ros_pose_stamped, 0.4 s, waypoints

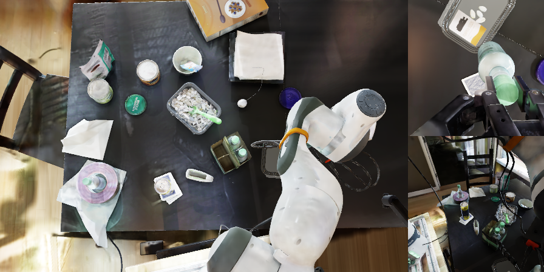R 416 -426 261, -1 2 -100, 96 29 0, 26. Camera 283 -24 1352, 18 -4 -98, -20 -98 0
pose: {position: {x: 0.4157, y: -0.4262, z: 0.2608}, orientation: {x: -0.597, y: -0.802, z: -0.004, w: 0.009}}
gripper: {position: 0.0260}

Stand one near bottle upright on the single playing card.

pose: {position: {x: 0.4297, y: -0.5146, z: 0.2086}, orientation: {x: -0.592, y: -0.806, z: 0.000, w: 0.003}}
gripper: {position: 0.0000}
